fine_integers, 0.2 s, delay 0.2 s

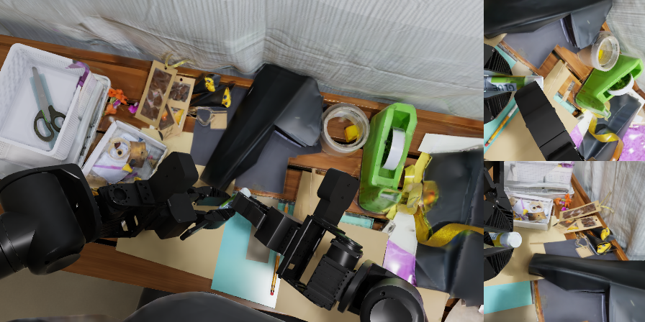R 256 53 171, 30 65 -70, -1 -73 -68, 17. L 241 84 145, 31 -65 -70, -74 -62 26, 18. Camera 159 27 1021, 19 6 -98, 30 -95 0
25613,5272,17110,-23703,1508,-3624,1742,24129,8391,14468,23089,-9271,7723,1760

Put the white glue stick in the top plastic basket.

25592,5270,17098,-23681,1403,-3654,3232,24118,8410,14552,23095,-9261,7716,380
